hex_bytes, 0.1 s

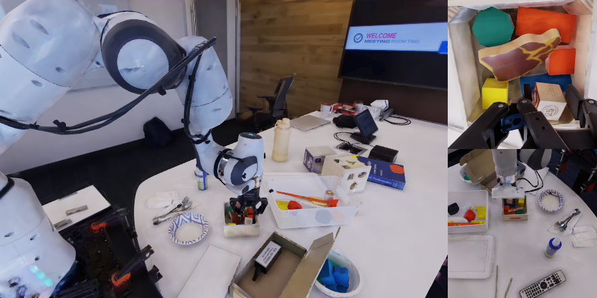R 82 613 613, 0 100 0, 100 0 -1, 42. Camera 670, -1 46 89, 100 1 0

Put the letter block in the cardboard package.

7F07FA8067FD80087184E
